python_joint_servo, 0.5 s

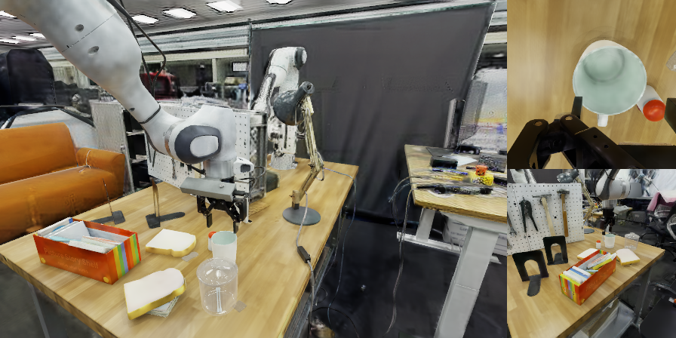R joints 5 39 -13 -103 16 143 -28, 654 -79 104, 3 2 -100, -17 99 1, 78. Camera 141 -463 486, 83 46 -30, 49 -87 1
arm.servo_j([0.091, 0.688, -0.228, -1.803, 0.281, 2.489, -0.495])
arm.gripper.move(0.078)

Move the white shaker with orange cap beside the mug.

arm.servo_j([0.072, 0.699, -0.157, -1.749, 0.173, 2.440, -0.817])
arm.gripper.move(0.065)
